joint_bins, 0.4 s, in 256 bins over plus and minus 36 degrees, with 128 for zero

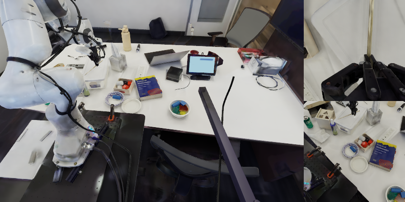R joints 24 47 -14 -96 15 140 25, 652 146 167, -3 1 -100, 39 92 0, 7. Camera -322 -387 850, 66 5 -75, 8 -100 0

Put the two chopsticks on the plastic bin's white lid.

127 134 129 131 130 131 127 0
